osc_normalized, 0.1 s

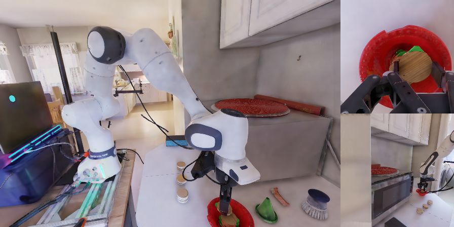R 514 -281 67, -1 0 -100, 50 87 -1, 50. Camera 320 -645 523, 5 96 -28, 100 -6 -5

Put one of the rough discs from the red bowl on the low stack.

[-0.102, 0.150, 0.002, -0.002, -0.004, -0.099, 0.21]
